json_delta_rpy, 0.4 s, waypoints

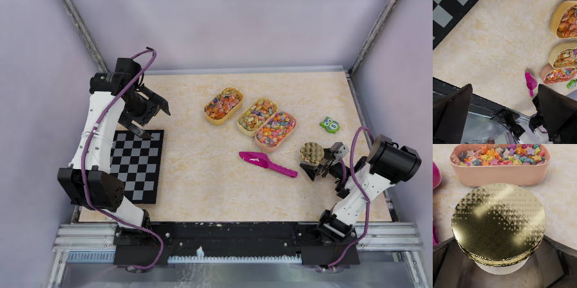R 284 -307 25, 71 70 -10, 70 -72 0, 85. L 304 240 248, 27 -9 -96, 77 -58 27, 86. Camera -171 20 953, 49 3 -87, 1 -100 -4

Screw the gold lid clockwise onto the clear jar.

{"right": {"position": {"x": -3.5, "y": -1.4, "z": 1.2}, "rotation": {"roll": 0.6, "pitch": -0.8, "yaw": -0.4}, "grip": 1.00}, "left": {"position": {"x": -0.1, "y": 0.0, "z": 0.3}, "rotation": {"roll": 0.0, "pitch": -0.1, "yaw": 0.0}}}
